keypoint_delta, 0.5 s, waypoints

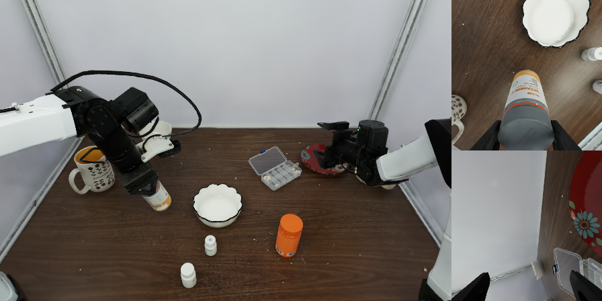R 288 520 695, -42 25 87, -3 96 -29, 85. L -187 469 458, 17 96 24, 55 11 -83, 50. Camera 648, 0 63 78, 100 0 0

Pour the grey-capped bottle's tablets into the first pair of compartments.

R500500500500496501500505499 L498550511449502487489517415
